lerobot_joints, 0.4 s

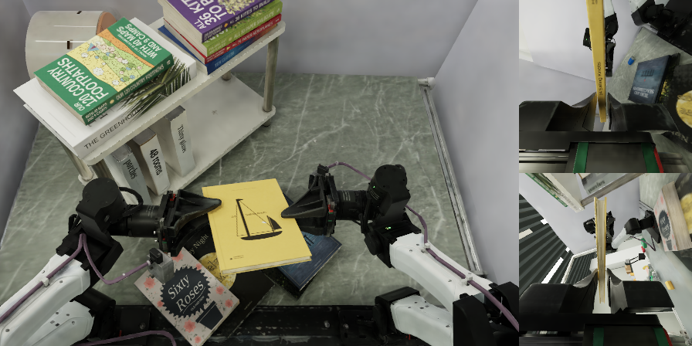R joints 18 61 21 39 -72 112, 151 -75 255, 1 100 0, -40 0 -92, 13. L joints -26 45 21 23 66 68, 163 62 251, -4 -100 1, -38 1 -92, 17. Camera -180 6 957, 52 -4 -86, -1 -100 4
{"right_j1.pos": 18.4, "right_j2.pos": 60.8, "right_j3.pos": 20.5, "right_j4.pos": 38.6, "right_j5.pos": -71.7, "right_j6.pos": 111.8, "right_grip.pos": 16, "left_j1.pos": -26.1, "left_j2.pos": 44.8, "left_j3.pos": 20.8, "left_j4.pos": 22.8, "left_j5.pos": 65.6, "left_j6.pos": 68.3, "left_grip.pos": 20}

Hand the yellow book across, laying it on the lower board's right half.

{"right_j1.pos": 18.3, "right_j2.pos": 61.1, "right_j3.pos": 20.6, "right_j4.pos": 38.9, "right_j5.pos": -72.1, "right_j6.pos": 111.7, "right_grip.pos": 0, "left_j1.pos": -26.3, "left_j2.pos": 44.9, "left_j3.pos": 20.8, "left_j4.pos": 23.2, "left_j5.pos": 65.1, "left_j6.pos": 67.9, "left_grip.pos": 4}
